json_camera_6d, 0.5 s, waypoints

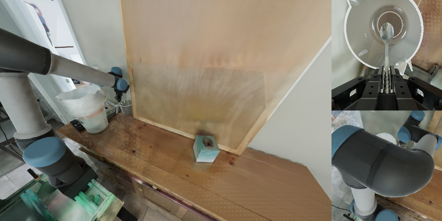R -435 -100 931, -25 69 68, -7 69 -72, 10. Camera 639, 5 -81 -58
{"arm": {"position": [-0.435, -0.100, 0.931], "rotation": [0.967, 0.224, 0.125, -0.065, 0.687, -0.724], "gripper": 0.010}}

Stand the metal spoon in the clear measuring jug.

{"arm": {"position": [-0.436, -0.099, 0.932], "rotation": [0.966, 0.226, 0.126, -0.065, 0.684, -0.726], "gripper": 0.023}}
